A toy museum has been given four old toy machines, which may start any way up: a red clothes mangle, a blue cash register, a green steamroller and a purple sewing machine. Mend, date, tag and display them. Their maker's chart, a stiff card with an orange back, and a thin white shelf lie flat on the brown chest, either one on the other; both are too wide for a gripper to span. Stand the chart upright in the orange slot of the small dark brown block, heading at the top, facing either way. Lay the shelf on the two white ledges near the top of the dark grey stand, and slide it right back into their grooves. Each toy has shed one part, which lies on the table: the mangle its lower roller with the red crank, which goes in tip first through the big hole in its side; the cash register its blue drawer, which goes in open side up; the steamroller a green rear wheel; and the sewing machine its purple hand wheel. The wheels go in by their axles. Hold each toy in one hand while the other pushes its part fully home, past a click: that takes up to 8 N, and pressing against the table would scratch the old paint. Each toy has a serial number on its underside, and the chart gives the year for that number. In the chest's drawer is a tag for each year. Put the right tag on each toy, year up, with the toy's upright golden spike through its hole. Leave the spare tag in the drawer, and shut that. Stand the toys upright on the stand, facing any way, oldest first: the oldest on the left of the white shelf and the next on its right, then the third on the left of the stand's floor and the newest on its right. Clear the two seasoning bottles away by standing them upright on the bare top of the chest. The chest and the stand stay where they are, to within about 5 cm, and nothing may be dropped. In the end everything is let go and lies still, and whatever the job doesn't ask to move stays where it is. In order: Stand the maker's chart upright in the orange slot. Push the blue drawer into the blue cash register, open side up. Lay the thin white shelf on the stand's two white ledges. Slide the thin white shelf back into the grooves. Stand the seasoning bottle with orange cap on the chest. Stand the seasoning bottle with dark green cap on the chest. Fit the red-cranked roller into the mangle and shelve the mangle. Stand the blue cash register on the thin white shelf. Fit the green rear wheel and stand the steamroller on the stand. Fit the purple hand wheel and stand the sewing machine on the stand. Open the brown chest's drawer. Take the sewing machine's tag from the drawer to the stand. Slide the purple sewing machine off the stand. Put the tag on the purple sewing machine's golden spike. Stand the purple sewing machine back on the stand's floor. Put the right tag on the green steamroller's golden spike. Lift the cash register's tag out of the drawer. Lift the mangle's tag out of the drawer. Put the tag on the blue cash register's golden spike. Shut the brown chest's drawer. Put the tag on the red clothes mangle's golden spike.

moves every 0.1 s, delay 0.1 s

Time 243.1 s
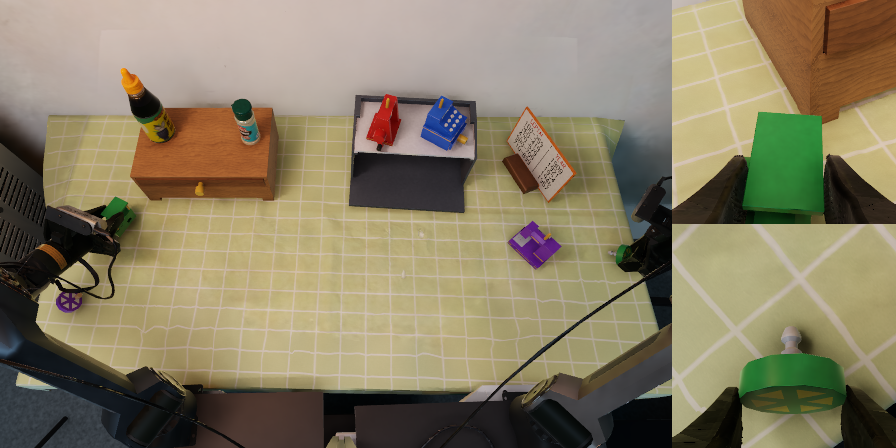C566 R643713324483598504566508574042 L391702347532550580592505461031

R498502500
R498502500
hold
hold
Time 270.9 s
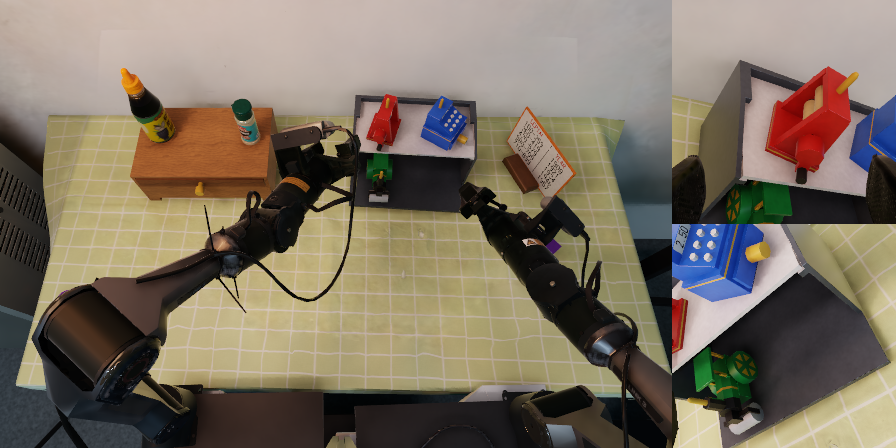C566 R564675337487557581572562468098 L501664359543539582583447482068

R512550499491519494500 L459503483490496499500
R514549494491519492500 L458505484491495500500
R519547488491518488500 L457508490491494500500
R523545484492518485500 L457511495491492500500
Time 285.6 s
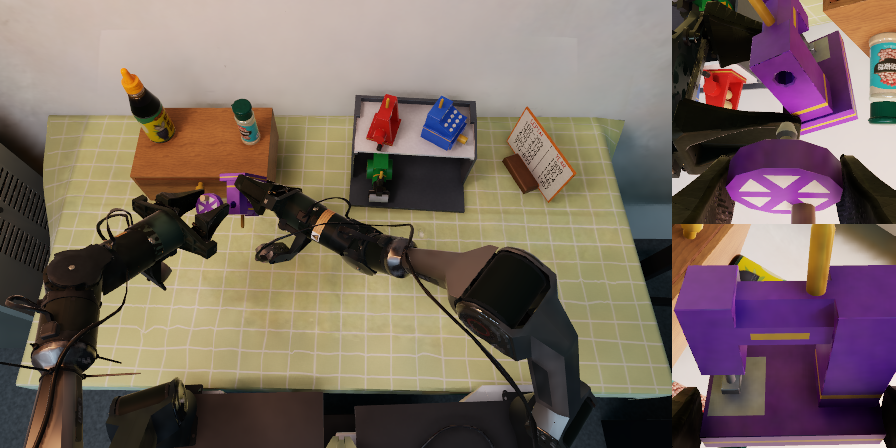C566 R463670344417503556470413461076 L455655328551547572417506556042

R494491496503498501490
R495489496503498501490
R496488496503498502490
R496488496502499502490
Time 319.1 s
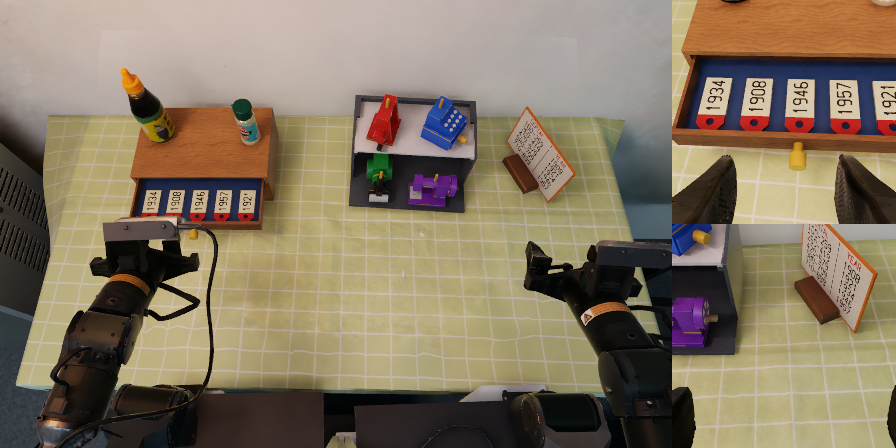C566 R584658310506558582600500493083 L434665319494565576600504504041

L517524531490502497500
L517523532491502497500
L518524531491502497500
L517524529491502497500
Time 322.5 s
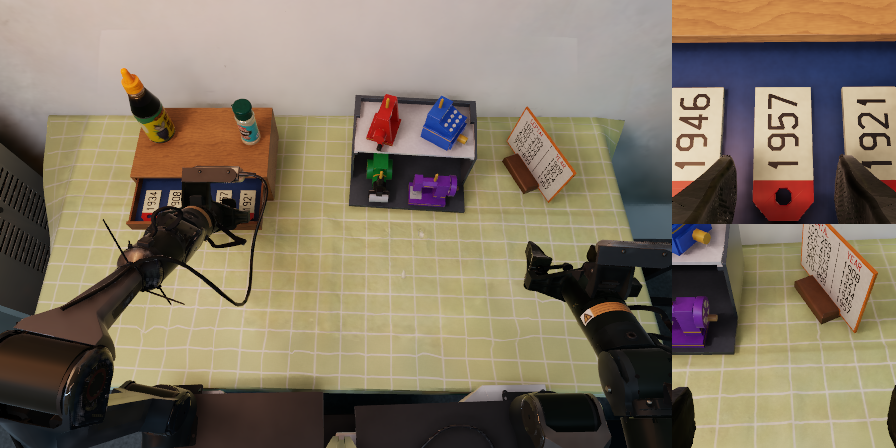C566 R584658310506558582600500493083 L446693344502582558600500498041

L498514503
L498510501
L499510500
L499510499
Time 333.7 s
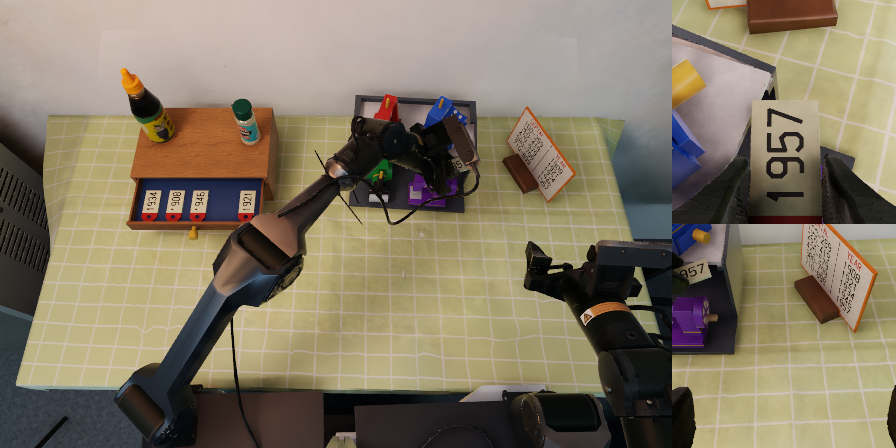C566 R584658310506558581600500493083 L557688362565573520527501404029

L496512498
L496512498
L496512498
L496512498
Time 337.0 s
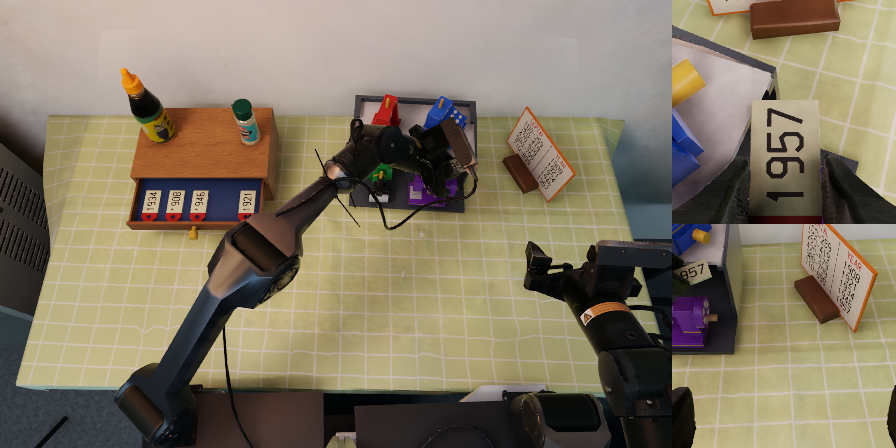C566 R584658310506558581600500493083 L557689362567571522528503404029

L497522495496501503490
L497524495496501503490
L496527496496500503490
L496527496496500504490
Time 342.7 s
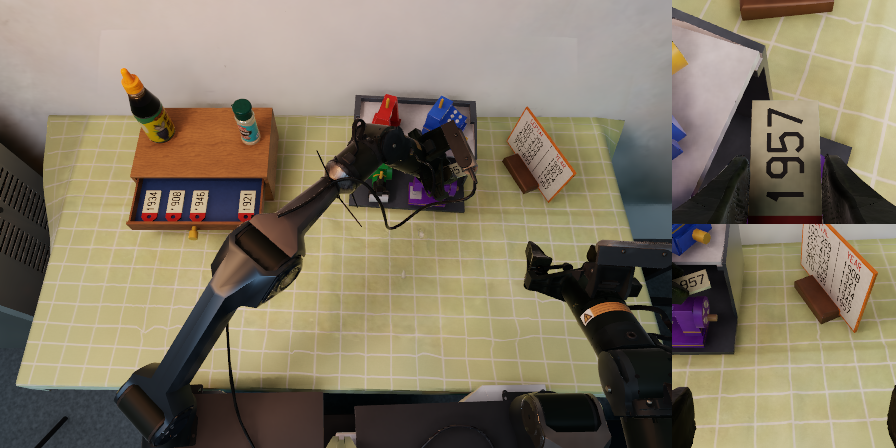C566 R584658310506558581600500493083 L556691360564574518527501404029

L500504501
L501505501
L501507501
L501510502
L500513502
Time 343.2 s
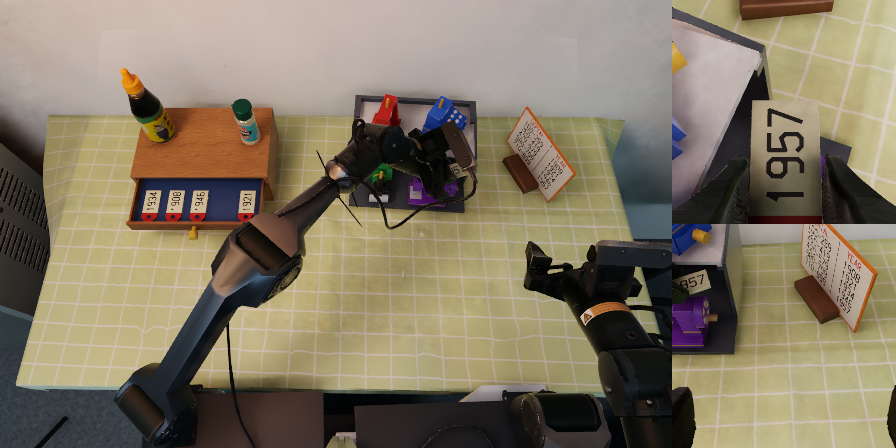C566 R584658310506558581600500493083 L556691360564574518526501404029

L500515501
L500515501
L500515501
L499515502
L500500500500500500490
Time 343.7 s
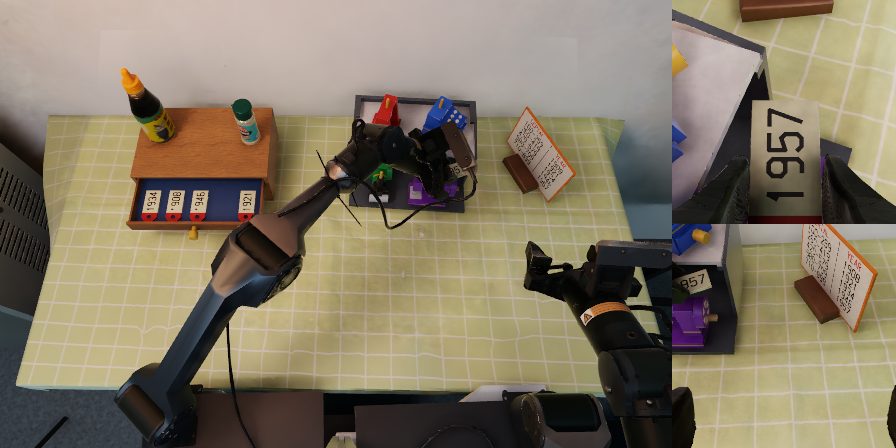C566 R584658310506558581600500493083 L556691361565574518526501404029

hold
L500501500
hold
L500504500
L500506501
L500507500
L499510500
L499513501
L499513500
L499512500
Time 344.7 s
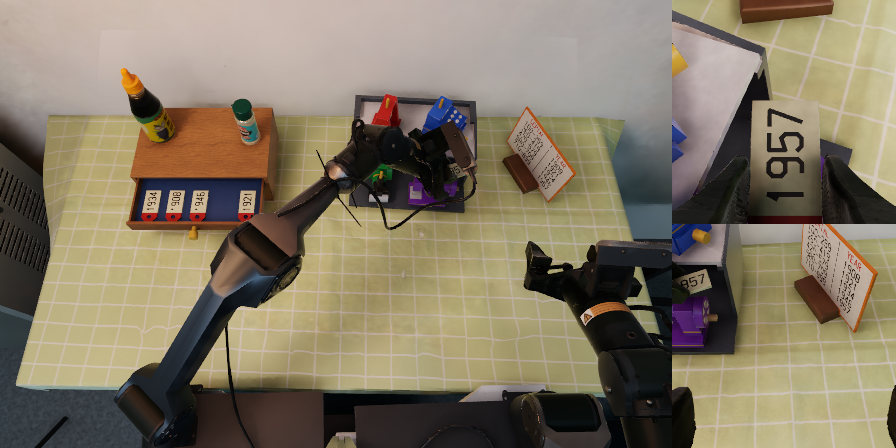C566 R584658310506558581600500493083 L556691361565573519526501403029

L499512501
L499512501
L499512501
L499512500
L499512500
L499512501
L499512501
L499509501
L499505501
L499502502
L500499502
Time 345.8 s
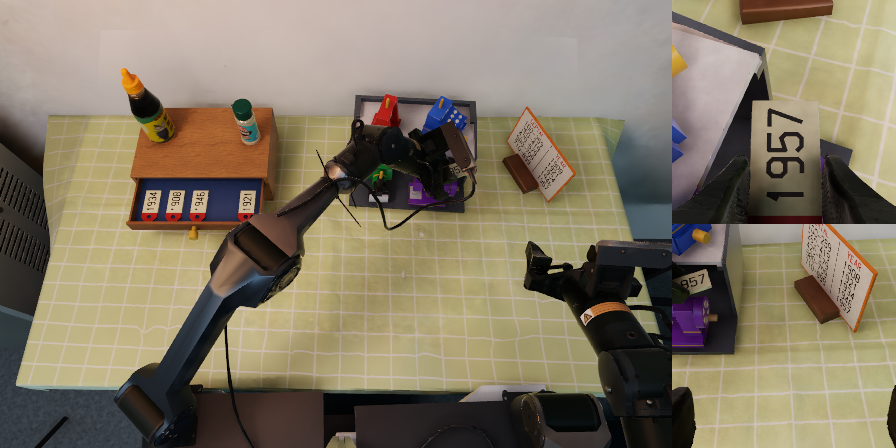C566 R584658310506558581600500493083 L557691361565573519526501403029

L500499502
hold
L500499502
L500499502
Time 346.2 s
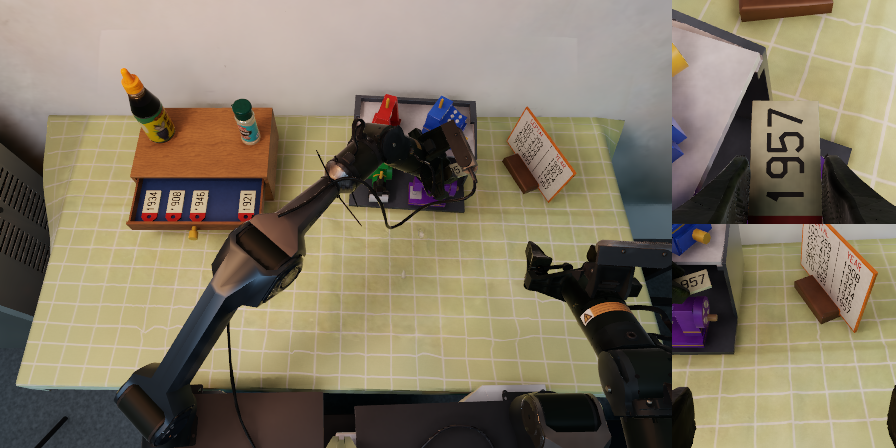C566 R584658310506558581600500493083 L556691361565574518526500403029

L500499502
L500499502
hold
hold
L499499502
L498499502
L499499501
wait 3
L498500500
L498500499
L498500500
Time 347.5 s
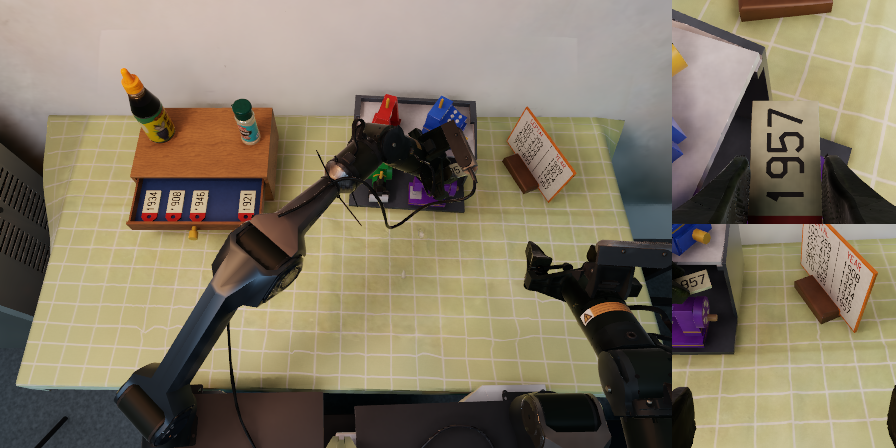C566 R584658310506558581600500493083 L556691361565574518526501403029

L498500500
L498500500
L498500500
L498500500
L498500500
L498500500
L498500500
L497500500
L496500500
L496500500
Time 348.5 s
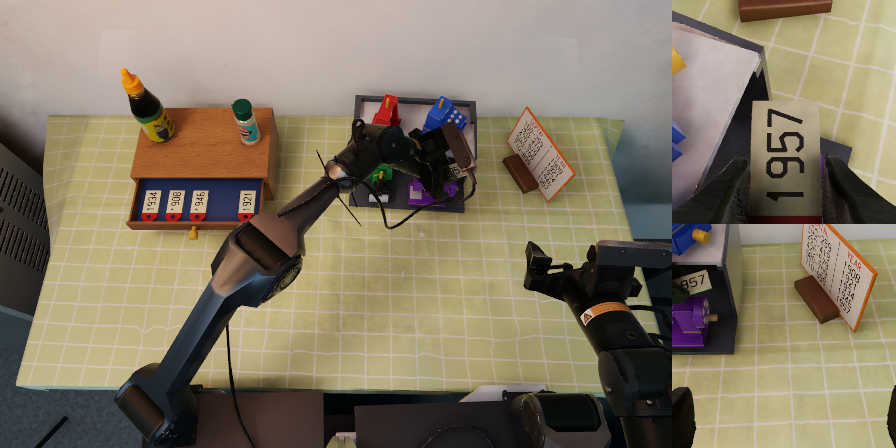C566 R584658310506558581600500493083 L556691360565574518525501403029

L496500500
L497500501
L497500501
L497500501
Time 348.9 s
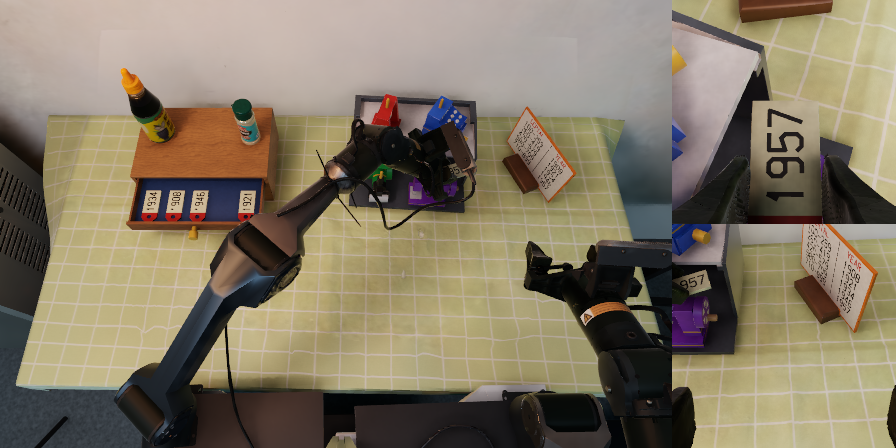C566 R584658310506558581600500493083 L556691360565574518525502403029

L497500501
L497500501
L497500501
L496501501
L496503501
L497506501
L497508501
L497510501
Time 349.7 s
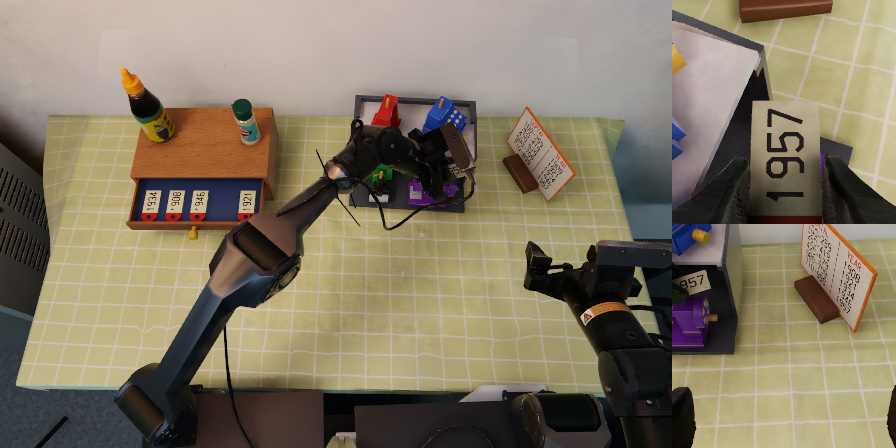C566 R584658310506558581600500493083 L556691360565573519525502403029

L497510501
L497510501
L496510501
L496510500
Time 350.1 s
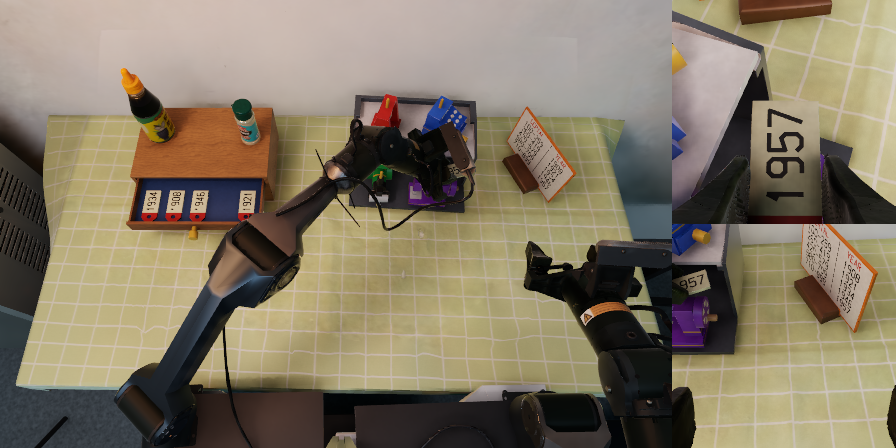C566 R584658310506558581600500493083 L556691360566573519525502403029

L497510501
L497510501
L497510501
L497510501
L496512501
L496515501
L496517501
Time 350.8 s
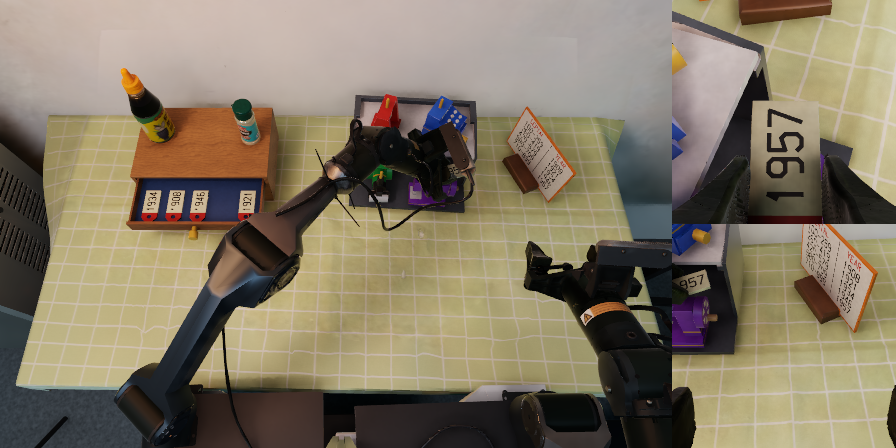C566 R584658310506558581600500493083 L556691360566573519525502403029

L496520501498499501490
L496519501498499502490
L496519501498499502490
L496519500498499502490
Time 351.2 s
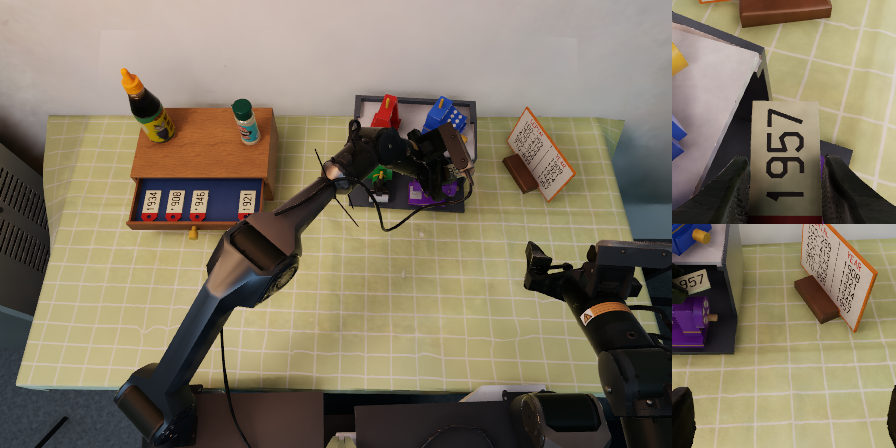C566 R584658310506558581600500493083 L556691360567572519525502403029

L496519500498499503490
L496518501498499503490
L496519500498499503490
L496519500497499503490
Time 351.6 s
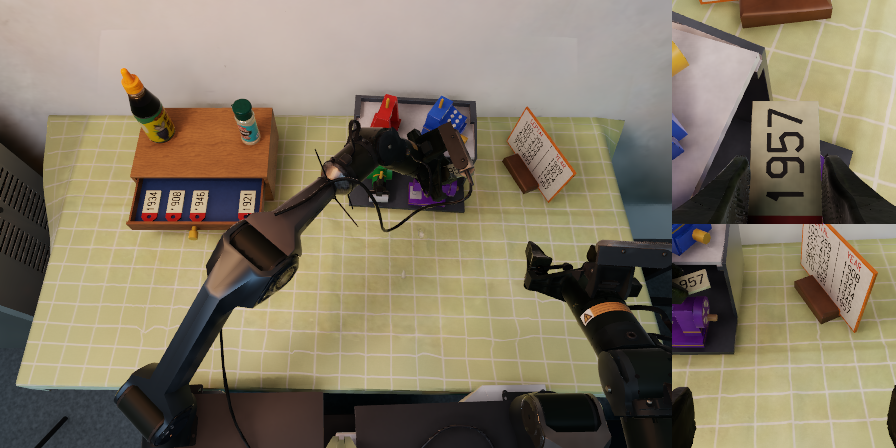C566 R584658310506558581600500493083 L556691360567572519526502403029

L496519500497499503490
L496519500497499503514
L497518500498499502513
L496518501498499503511
L500499503
L502489504501498497500
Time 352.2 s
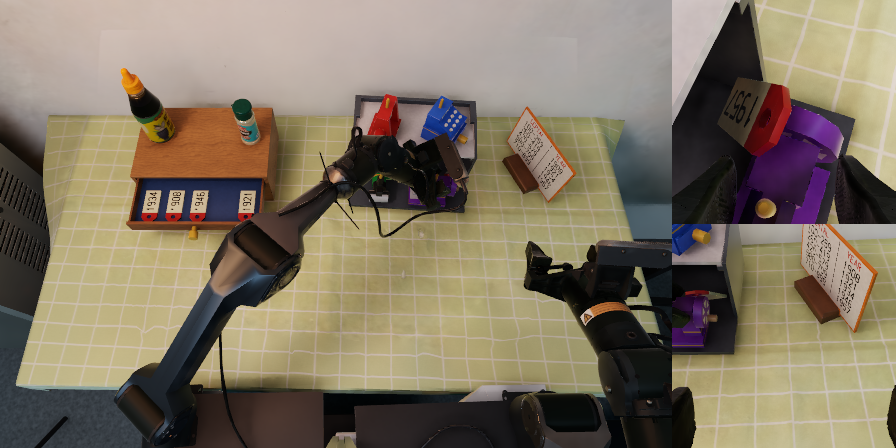C566 R584658310506558581600500493083 L554700359563576516525500403041

L502490504501499497500
L502490504
L502491504
L502491503
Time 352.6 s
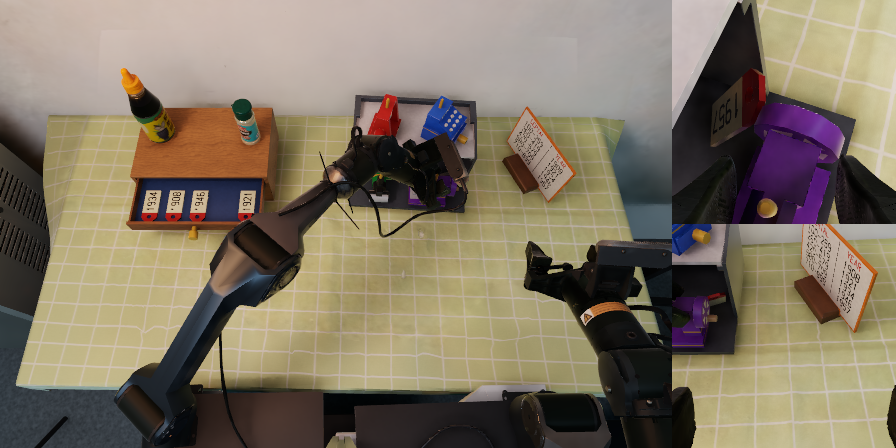C566 R584658310506558581600500493083 L554700359563576516525499403041

L502492502
L502493502
L503493501
L502494501
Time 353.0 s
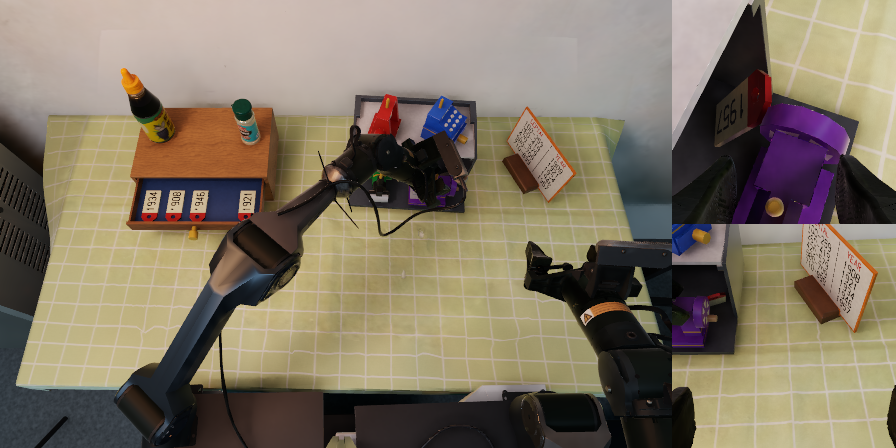C566 R584658310506558581600500493083 L554699360564575516526499403041

L502496500
L501497500
L501497500
L501498499
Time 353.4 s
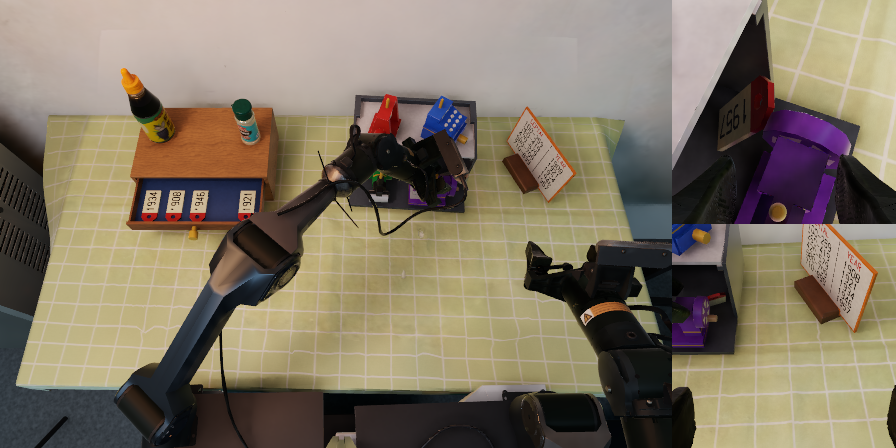C566 R584658310506558581600500493083 L554699360564575517526499404041

L501498499
L501498500
hold
L500498500
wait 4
R489500506501495503516 L493491498
R477499512501491507516 L486483495
R467497519502487510509 L480479493500498501500
R464494522504487512500 L476479495499496502500
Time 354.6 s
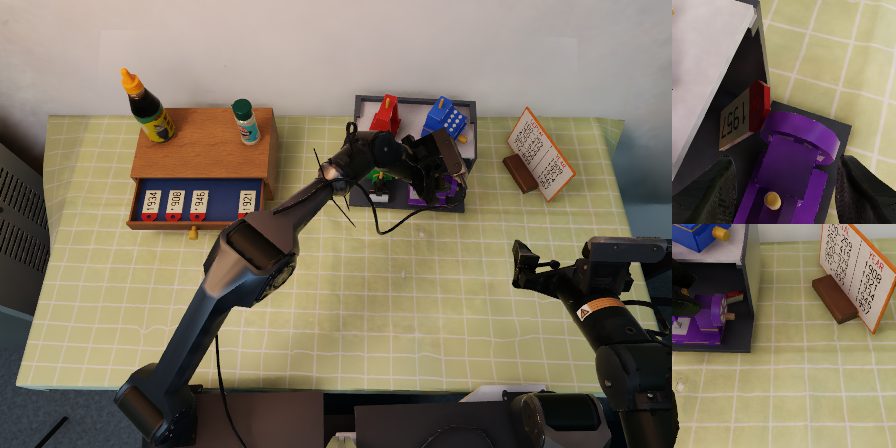C566 R580658312498558581600504499098 L553694359565574517525500403041

R465491526505489512500 L474481494499493503500
R466490528506490513500 L473482493498492504500
R471492532505494513500 L470483491499490504500
R475494534505497513500 L468482490499488504500
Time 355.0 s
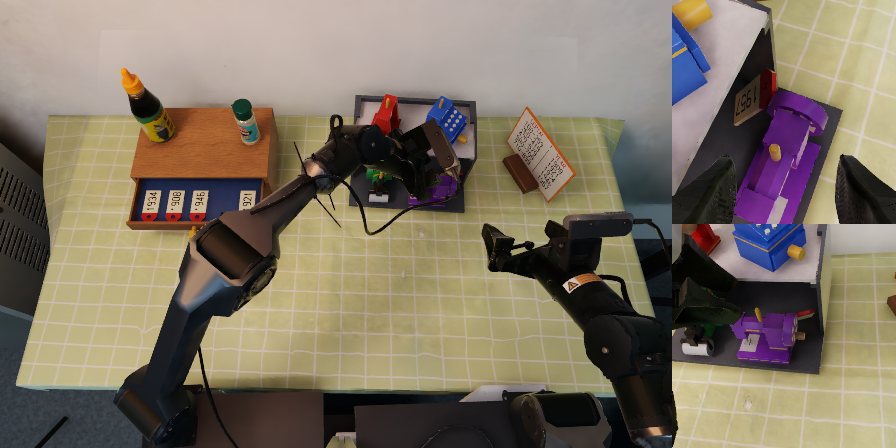C566 R568658320480555581598518512098 L546684357562575521531501405041

R482503536502502511500 L466482489499487504500
R489510536500505509500 L466482488499487504500
R493519533498508505500 L465484486500488504500
R495524529497509502500 L465485485500488503500
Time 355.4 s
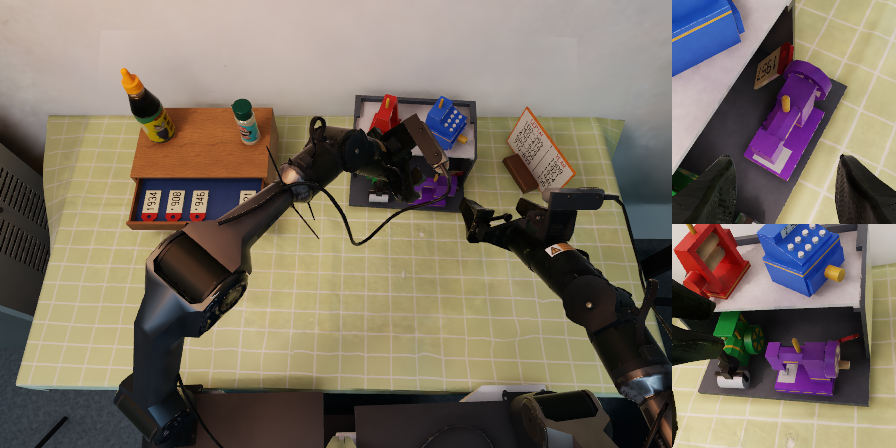C566 R562661331474552581595530512098 L535676353557577529543502410041

R495529525497509500500 L465487484500488503500
R494530522497509498500 L465488483501488502500
R492532519497509496500 L465489482501488502500
R492535516497509495500 L465490482501489502500
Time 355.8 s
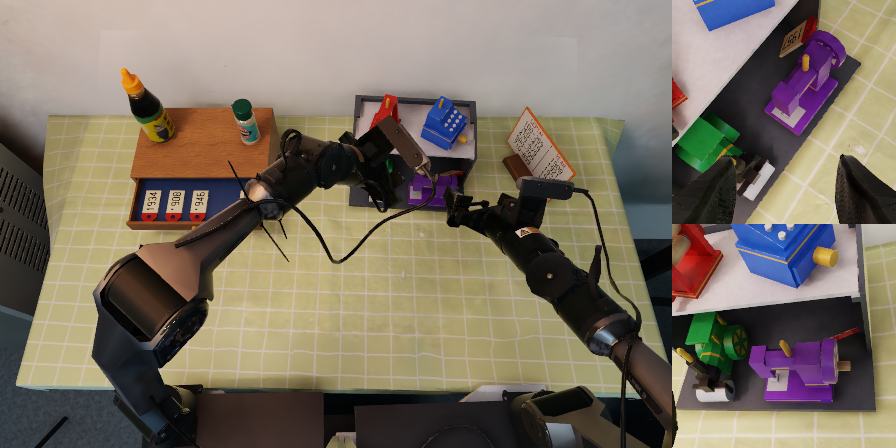C566 R559671340480556580595530503098 L524668348551577537554504416041

R492535513498509494500 L466492481501490501500
R491534512500508493500 L466494479502490501500
R489533509502507492500 L465495478502490500500
R488534507503507491500 L465496478503490500500
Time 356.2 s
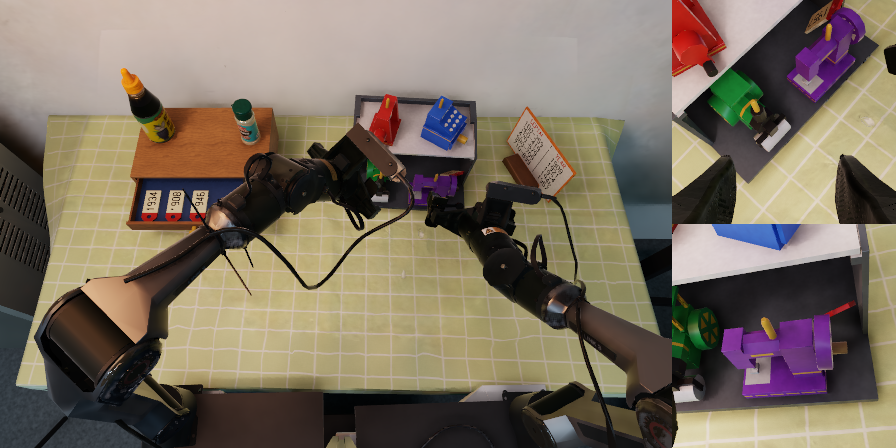C566 R555685343491561579597523493098 L512663341546576545564506423041

R487533504505505489500 L466498477503491499500
R486532501507504487500 L467499476503491499500
R486530501510503487500 L467501476503492498500
R485529501512501487500 L467503476503492498500
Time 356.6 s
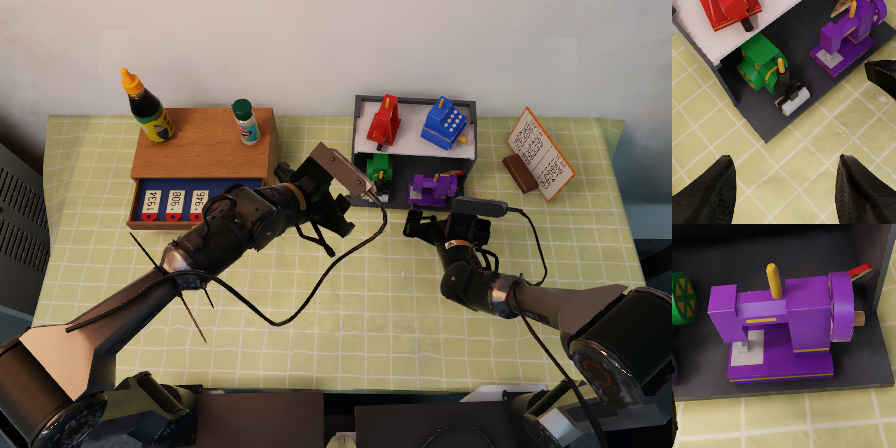C566 R550698344503558581599509490098 L501660334543574552572508431041

R492521509509501491500 L466505476503493498500
R496513517506500496500 L466506476503493498500
R499503515504500499500 L465508478503492497500
R501499509 L464509481503491497500
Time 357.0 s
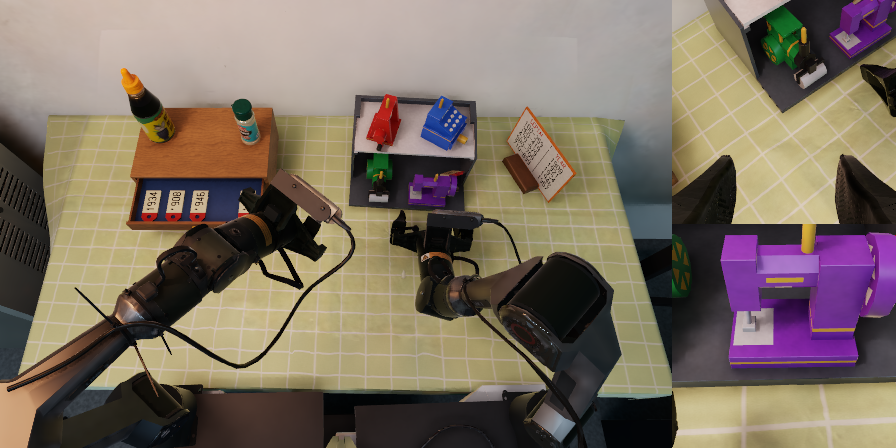C566 R547706346508552585600500491098 L489659325541570559577507437041

R502497504 L461507487503490497500
R503497503 L458505493503488498500
R503497503 L457503499502487499500
R502497503 L456502502502486500500
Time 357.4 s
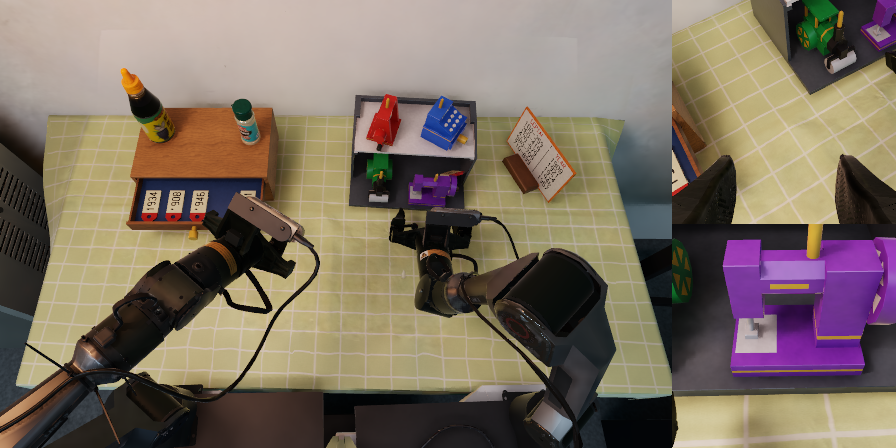C566 R547706347508551585600500491098 L477659321537565566584506447041

R502497502 L455502502501486500500
R501498501 L454504499500486501500
L455505496499485501500
L456507494499485501500
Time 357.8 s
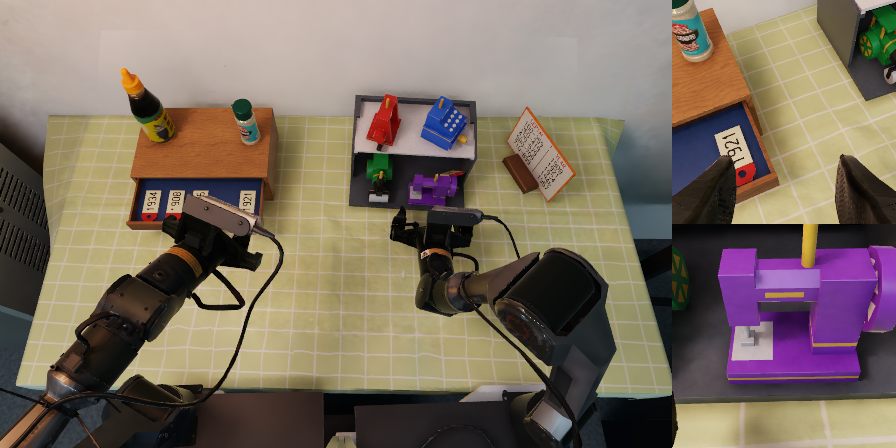C566 R547706348508551586600500490098 L463657322527561574592506461041

L455507491499484500500
L455507490499484500500
L457508487499484500500
L460509485499485500500
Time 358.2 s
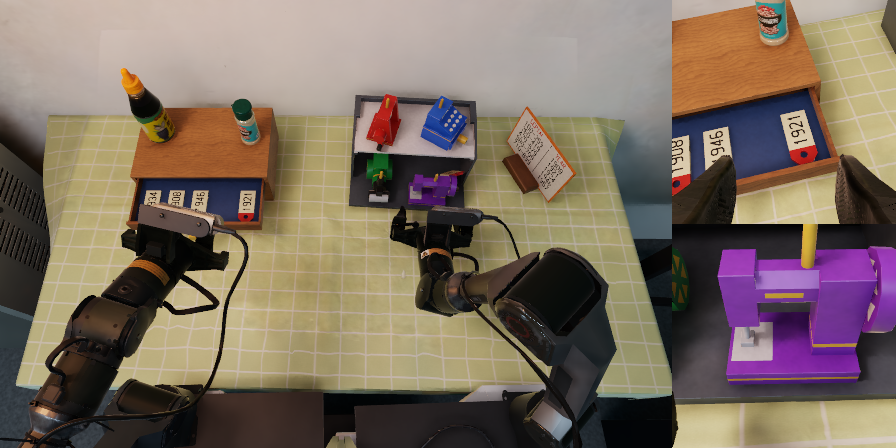C566 R547705348508550586600500490098 L448655320514559580598506479041

L472510488498489500500
L477510489498491501500
L480510489498492500500
L480510489498491500500
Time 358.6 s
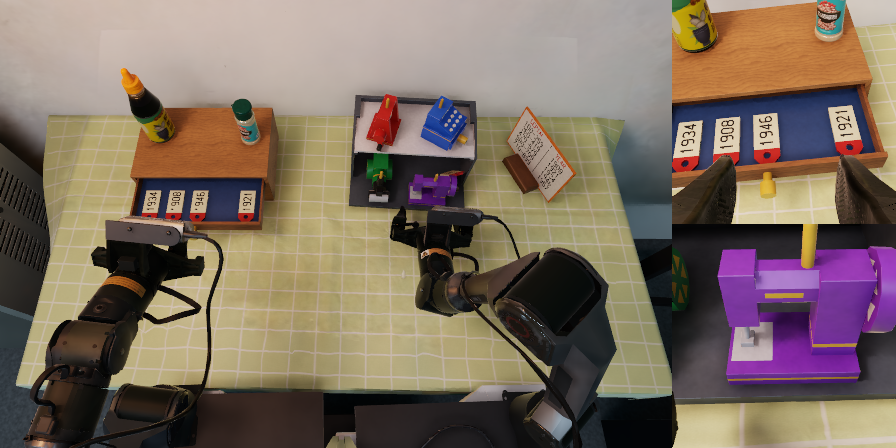C566 R547705348508550586600500490098 L438655317504556583600505492041

L483511490498492500500
L488510492498495500500
L489511493497495501500
L490510494497496501500
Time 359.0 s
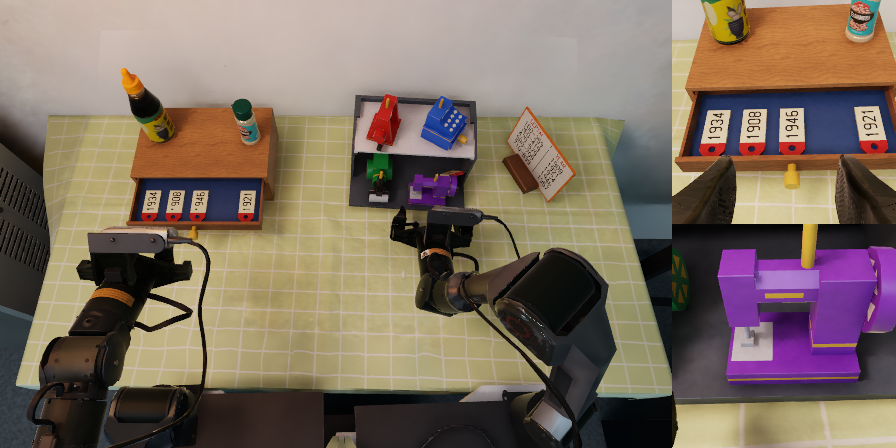C566 R547705348508550586600500490098 L434655314498555584600505500041

L491510494497495500500
L490510493497495500500
L490510493497495500500
L490510494497496500500
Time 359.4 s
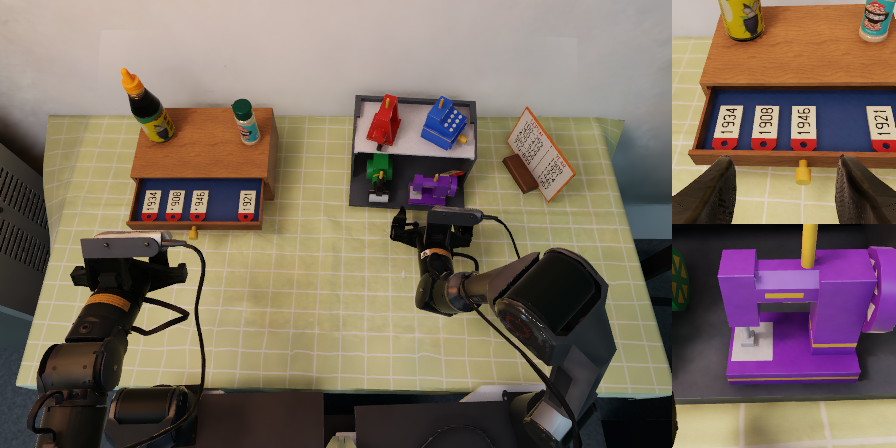C566 R547705348508550586600500490098 L431655313494554584600505504041

L493511496497497500500
L497511497497499500500
L499510498497499500500
L499509498497500500500
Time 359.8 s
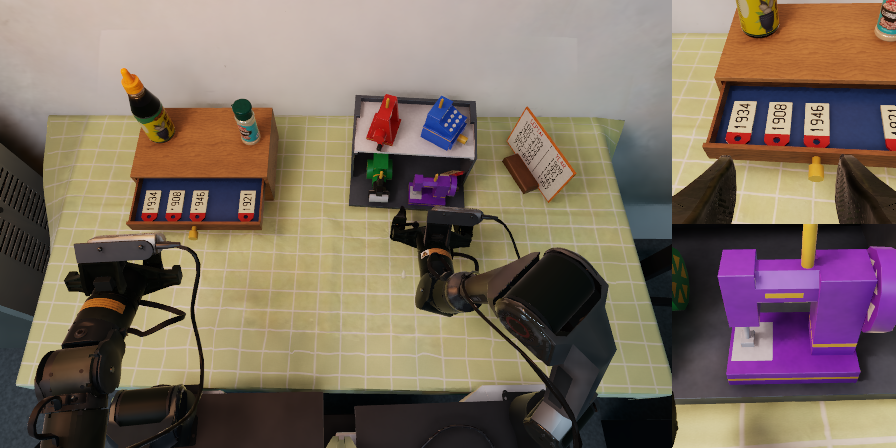C566 R547705348508550586600500490098 L429655312492554584600505507041

L499509499497499500500
L498509499497500501500
L498508499
L499506499
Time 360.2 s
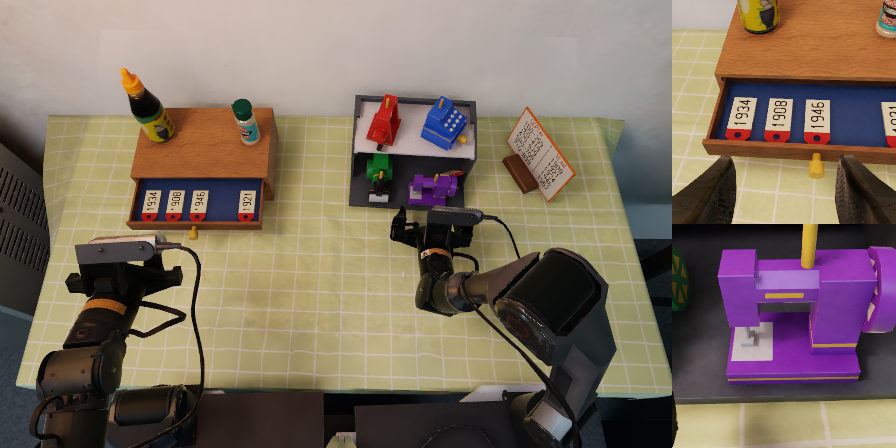C566 R547705348508550586600500490098 L429656312491555583600505507041

L500504500
L501502500
hold
hold
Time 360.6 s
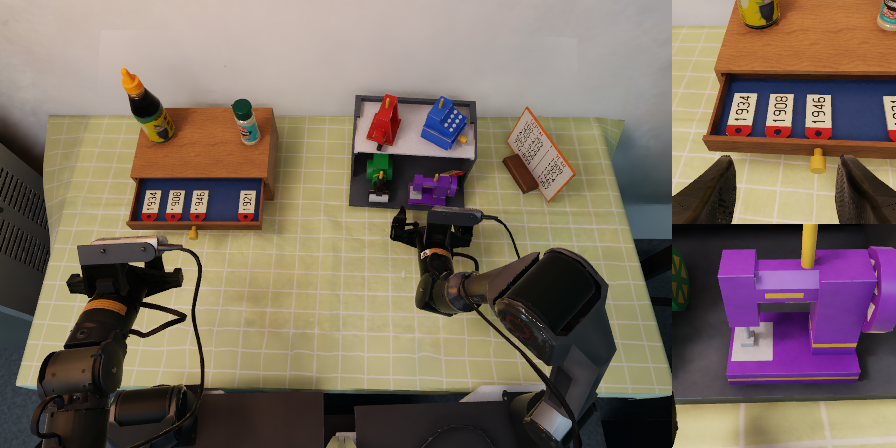C566 R547705348508550586600500490098 L429657311491555583600506507041

hold
hold
R501504509
R502507517
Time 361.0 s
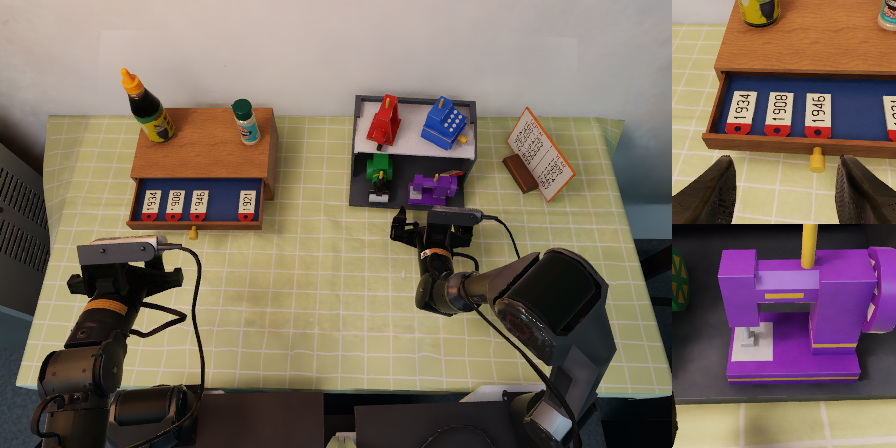C566 R547705348509550586600500490098 L429657311491556583600505507041

R502509519
R501512516
R500513513
R500513511
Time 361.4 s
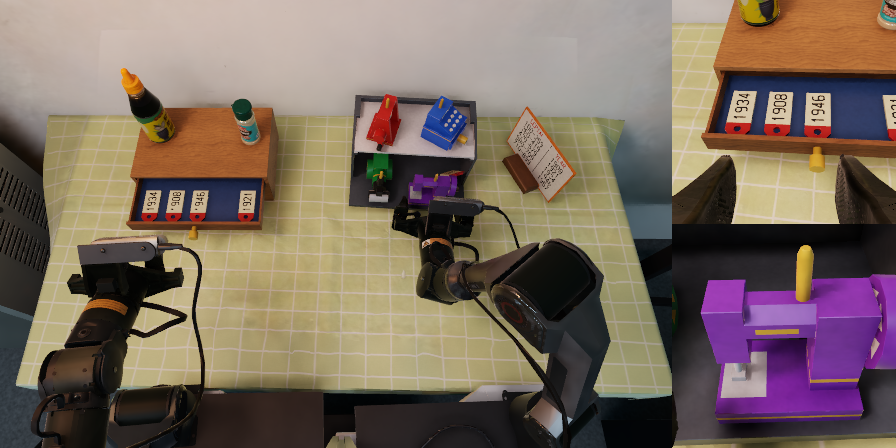C566 R549706354509549587599501489098 L429657311491556582600505507041

R499513509
R499512507
R499512506
R499512506
